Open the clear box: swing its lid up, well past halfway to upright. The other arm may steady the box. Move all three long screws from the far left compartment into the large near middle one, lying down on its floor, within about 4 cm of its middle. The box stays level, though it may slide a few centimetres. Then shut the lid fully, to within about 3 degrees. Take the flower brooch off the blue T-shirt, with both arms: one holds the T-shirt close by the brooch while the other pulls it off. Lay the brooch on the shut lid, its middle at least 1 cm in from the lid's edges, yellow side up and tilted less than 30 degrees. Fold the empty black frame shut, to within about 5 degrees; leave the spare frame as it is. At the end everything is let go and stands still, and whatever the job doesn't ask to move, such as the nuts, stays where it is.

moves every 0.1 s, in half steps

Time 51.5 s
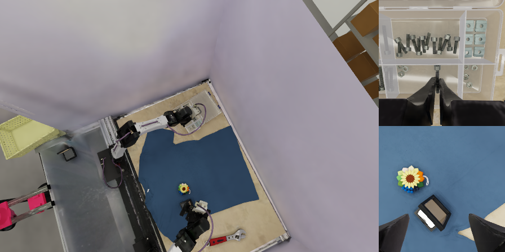C577 R508796206515577562594508467089 L502820339549582529552498415005

L494540495496500507496
L494538495496500507496
L494526495497500505496
L496512496
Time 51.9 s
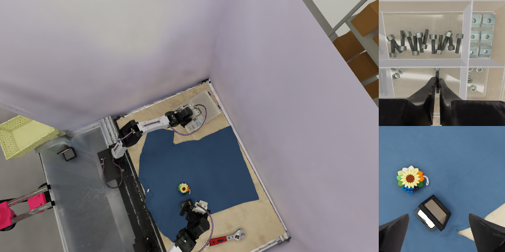C577 R508796206515577562594508467089 L501825338546584527553498415005

hold
L501496498
L503494499
L501494498
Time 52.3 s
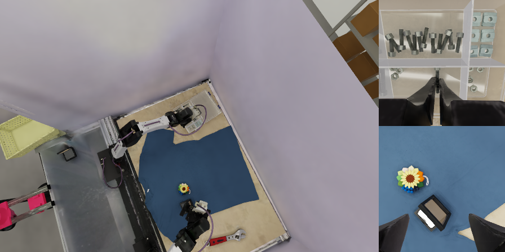C577 R508796206515577562594508467089 L501826338546584527553498415005

L500494500
L500496500
L500496500
L500496500
L500494500
L500496500
L500496500
L500496500
L500496500
L500496500
L500496500
L500496500
L500496500
L500496500500500500514
L500496500
hold
L500496500500500500492
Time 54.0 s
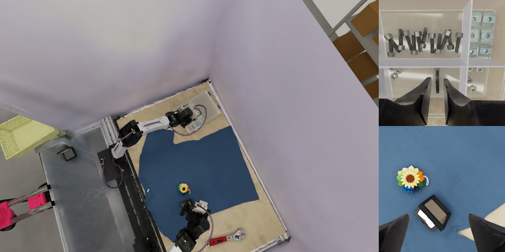C577 R508796206515577562594508467089 L501826338546584527553499415016

L500496500500500500491
L500496500500500500493
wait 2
L500496500
L500484500
L500472500
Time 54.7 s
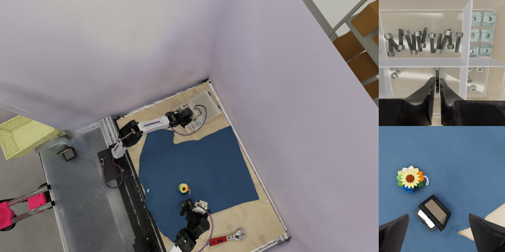C577 R508796206515577562594508467089 L500826338546585527553499415007

L500444500
L504416502
L506394505
L506384505
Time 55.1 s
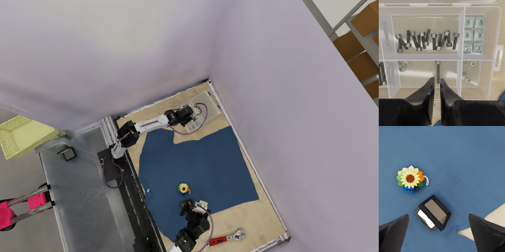C577 R508796206515577562594508467089 L501816338546584527553499415007

L501406516499502497500
L494434526496504500500
L490470551491510500500
L491496573487516498500
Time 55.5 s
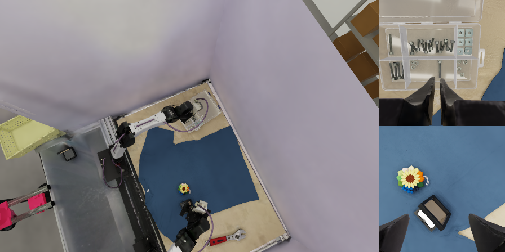C577 R508796206515577562594508467089 L503802341550582527551497414007

L491516567487514500500
L493540572484516501500
L497552561481522502500
L505544549484522501500
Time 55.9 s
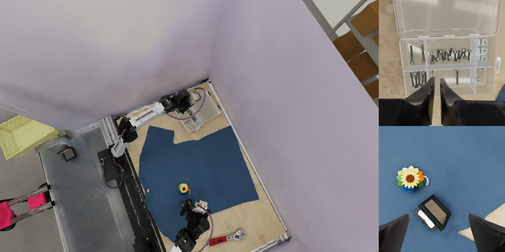C577 R508796206515577562594508467089 L502801354553582523549492413007

L505536549485522499500
L497534547485520499500
L499530538486518497500
L495542529487516500500
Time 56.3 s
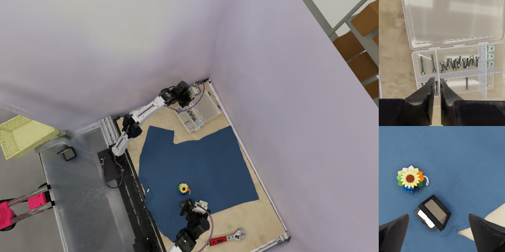C577 R508796206515577562594508467089 L502801362556581517543489411007

L494550521486514502500
L499548515488514501500
L498552513488510501500
L496552509490508502500
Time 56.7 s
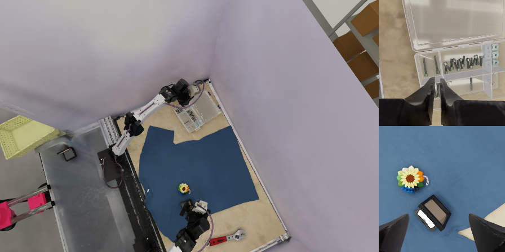C577 R508796206515577562594508467089 L502803364557581514541487410007

L496552509491508500500
L497556510493506501500
L497562510493506501500
L499560511493506501500
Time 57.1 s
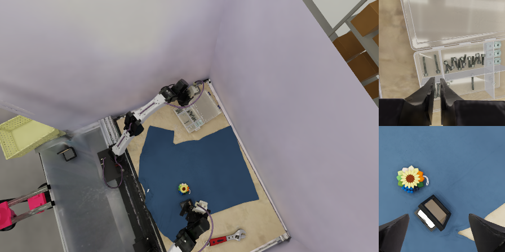C577 R508796206515577562594508467089 L501806363556582512540486409007

L500550513494506499500
L502542514495506497500
L503542513495504497500
L503542513494504499500
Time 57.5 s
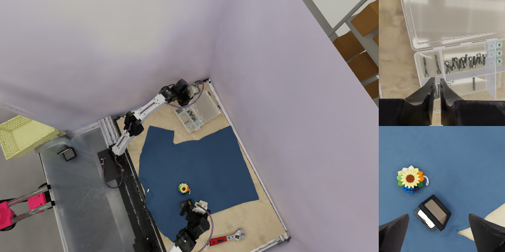C577 R508796206515577562594508467089 L501806364556582512540486409007

L502544510494504499500
L502542510494504499500
L502538510496504500500
L499526506
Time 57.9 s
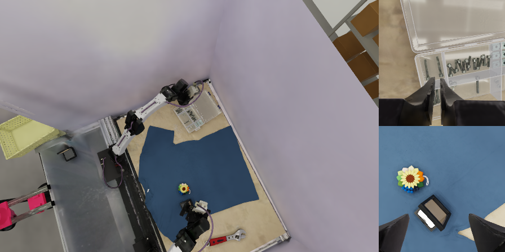C577 R508796206515577562594508467089 L501811365556582509539484409007

L502512501
L504496497
L504494497
L502494496
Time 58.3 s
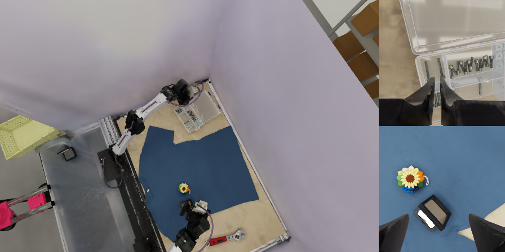C577 R508796206515577562594508467089 L502812365557582509538483409007

L499496497
L499496497
L499496497
L499496497
L499496497
L499496497
L499494497
L500492500
L499492502
L499492502
L499492502
L500492500
L500492500
L499492502504496502500
L500492504507494504500
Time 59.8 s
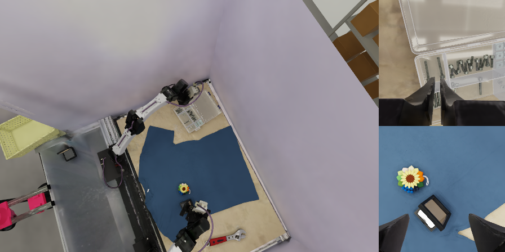C577 R508796206515577562594508467089 L501813365556582509538484409007

L499492506513488506500
L498492508520482510500
L503488508527474513500
L508482511533468514500
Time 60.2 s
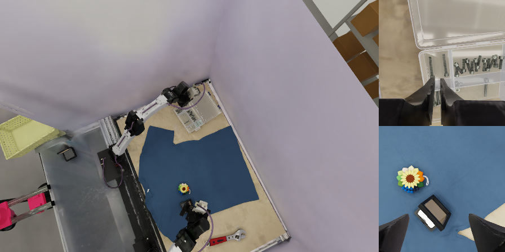C577 R508796206515577562594508467089 L500814365549585518545493411007

L512476517538466514500
L505480521538464514500
L499482524534466512500
L494484526529470510500
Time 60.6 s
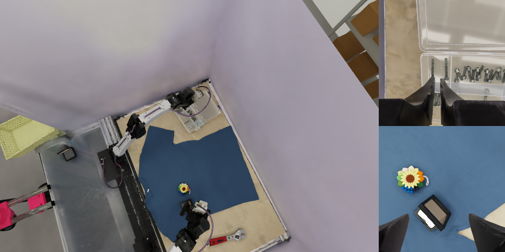C577 R508796206515577562594508467089 L501813365539585535554509417007

L493484523521476506500
L495486520514484503500
L499486515512488499500
L504488511508492497500
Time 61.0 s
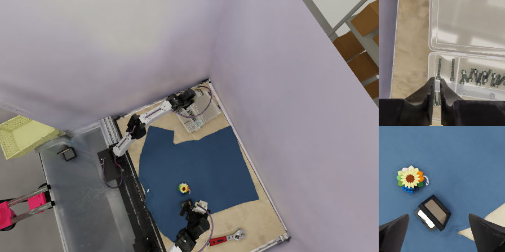C577 R508796206515577562594508467089 L500812367535584542559515421007

L504498511506494496500
L503508508505496498500
L502522505
L500530504
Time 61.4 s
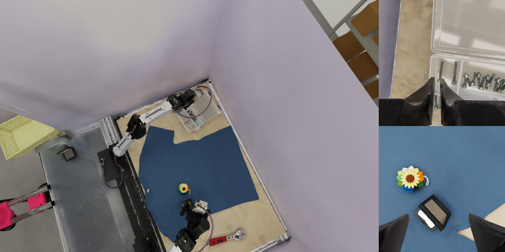C577 R508796206515577562594508467089 L500815368534583544560517422007

L502526505
L503520508
L504514511
L503512513
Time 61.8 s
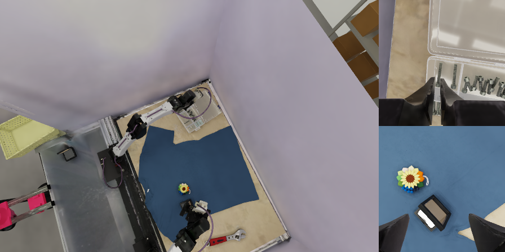C577 R508796206515577562594508467089 L500818368534583544560517422007

L498516513
L496518513
L495522511
L497516510
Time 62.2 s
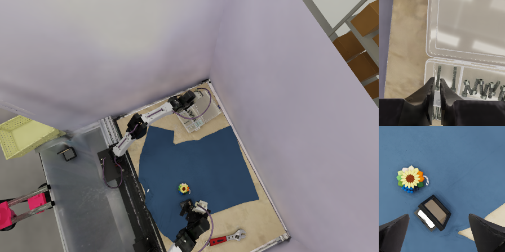C577 R508796206515577562594508467089 L500820369535583545561517422007

L497512510
L497508510
L496508509
L495510506
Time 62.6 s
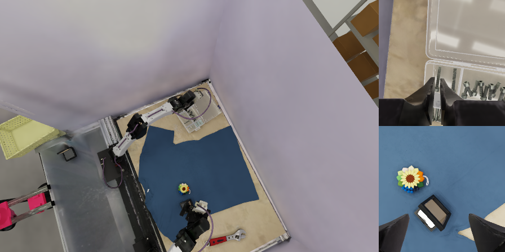C577 R508796206515577562594508467089 L501820369535582545561517422007

L495510506
L493510505
L496506504
L496506503
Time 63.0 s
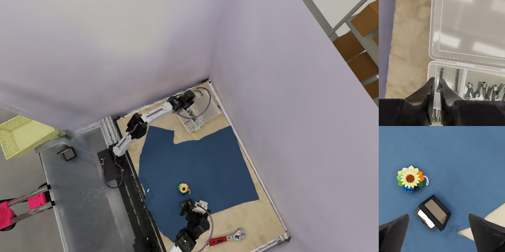C577 R508796206515577562594508467089 L500821370535582545561517422007

L498506499
L499506497
L499506497
L499506497
L501504498
L501504498
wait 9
L500508500
L500514500
L500520500
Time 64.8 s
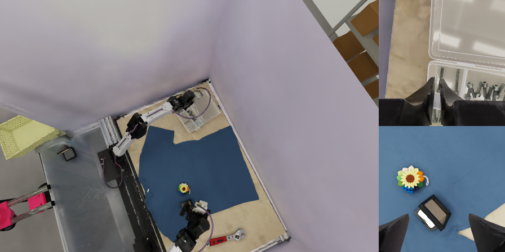C577 R508796206515577562594508467089 L500821370535582545561517422007

L500526500
L500524500
L501524503
L501526503
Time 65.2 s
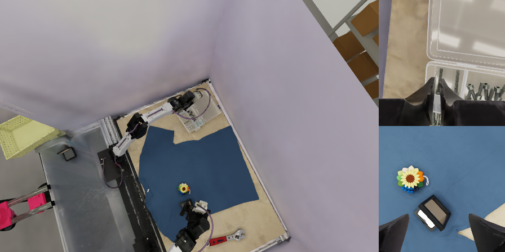C577 R508796206515577562594508467089 L500823370535582545561517422007

L501524503
L499522502
L499520502
L499516502
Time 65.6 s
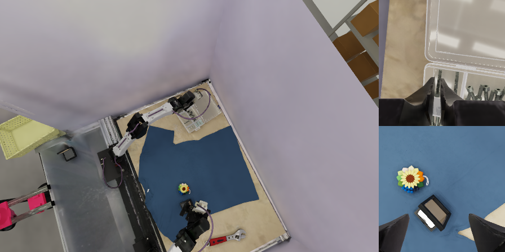C577 R508796206515577562594508467089 L500824370536582545560517422007

L497516501
L497516501
L497514501
L497512501
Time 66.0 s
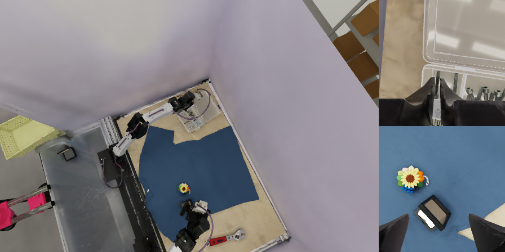C577 R508796206515577562594508467089 L500825370536582545560516422007

L495508502
L496504503
L496504503
L496504503
L496504503
L496504503
L496504503
L496504503
L497504501
L497504501
L497504501
L497504501
L497504501
L497504501
L497504501
L497504501500498500493
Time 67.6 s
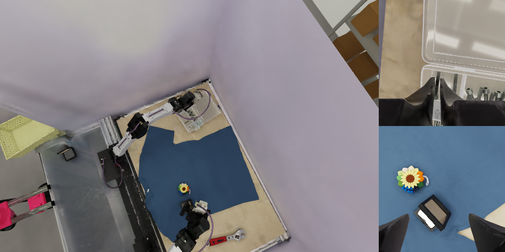C577 R508796206515577562594508467089 L501825370536582545560516422006

L497504501500498500493
L496504498500498500495
L496504498500500500495
L496504498499500502495
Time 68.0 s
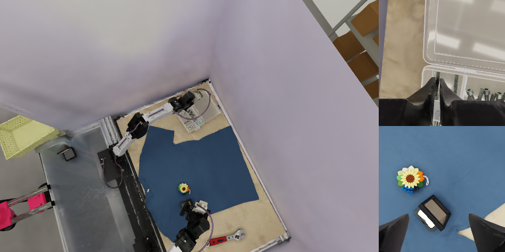C577 R508796206515577562594508467089 L501825370536581546561517422005

L498494495
L499486493
L501464489
L504442488
L504418488
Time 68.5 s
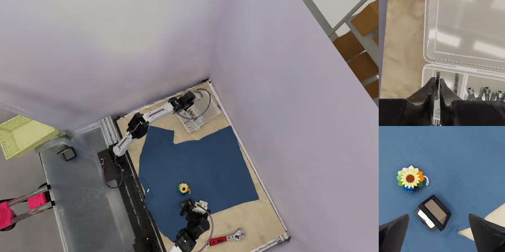C577 R508796206515577562594508467089 L500825370534583545560518422005

L508394488
L511386487501500494496
L510392485501502494496
L506420483
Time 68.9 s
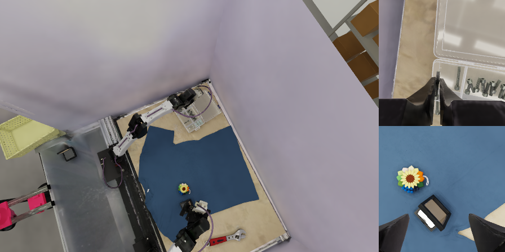C577 R508796206515577562594508467089 L500815371533583545561518423005

L506436483
L508450484499502493496
L510456485501502494496
L513454487502502492496
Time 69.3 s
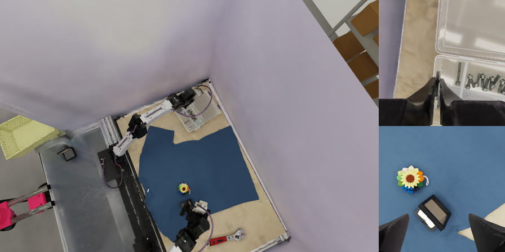C577 R508796206515577562594508467089 L499814370532584545561518423005

L513454487502502492496
L514454489503502490496
L514454494503502490496
L513458495503500490496
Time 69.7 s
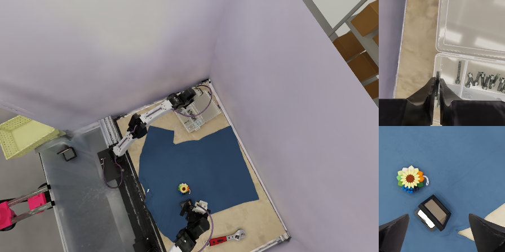C577 R508796206515577562594508467089 L499813370531584545561518423005

L512460495503502490496
L510468494502502492496
L508478493
L505490494
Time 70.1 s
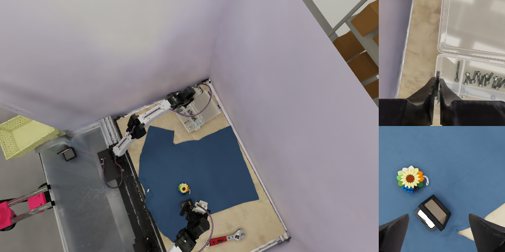C577 R508796206515577562594508467089 L500807370535582546562517423005

L503504495
L501512498
L500512500
L497510501
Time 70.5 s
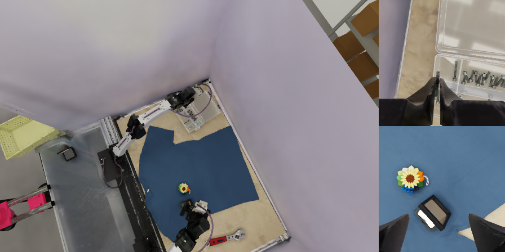C577 R508796206515577562594508467089 L501807369535582545561516423005

L497510501
L497510501
L497510501
L497510501
L499510502
L499506502
L501504503
L501504503
L500500491
L500496482
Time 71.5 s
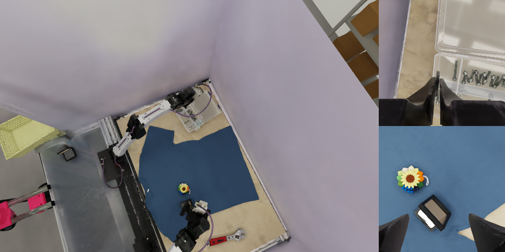C577 R508796206515577562594508467089 L500809369535583545561516422005

L498490454498500499496
L500470433499502497496
L501452416495506488496
L508442412492510480496
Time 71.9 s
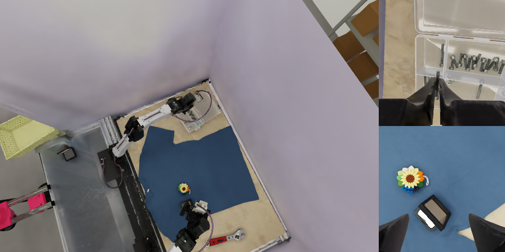C577 R508796206515577562594508467089 L498811358533586539558514420005

L509450433491508478496
L509470437487510480496
L510490434485510481496
L508520439485510486496
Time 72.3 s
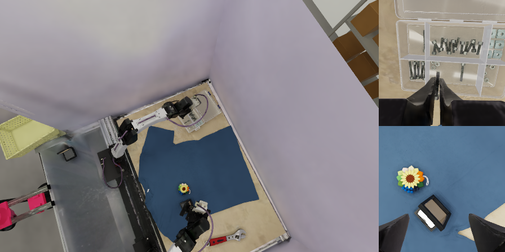C577 R508796206515577562594508467089 L497809348540586532555506417005

L511532450488510488496
L519536476495506487496
L520536492500502487496
L520522501502500487496
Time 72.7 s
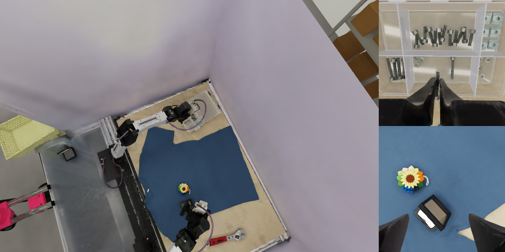C577 R508796206515577562594508467089 L497817343543586528553501415005

L521518503503500490496
L513528500
L510532498
L510530498
